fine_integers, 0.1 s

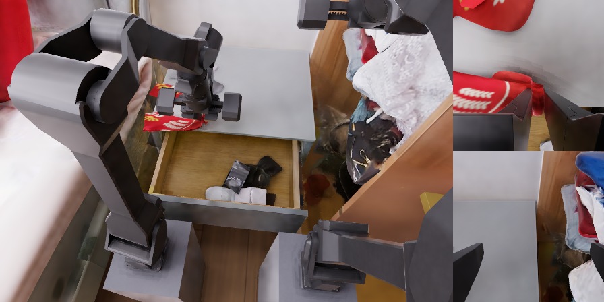R 353 -159 615, 77 -1 -64, -1 -100 1, 86. L 324 104 354, 26 0 -97, 0 -100 0, 7. Camera -108 0 879, 55 6 -84, 11 -99 0
35255,-15857,61505,28372,-29,13262,8591,32407,10438,35421,-31151,37,-4042,723

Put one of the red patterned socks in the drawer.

35252,-15857,61489,28373,-30,13260,8570,32513,10402,36398,-31139,34,-4100,0
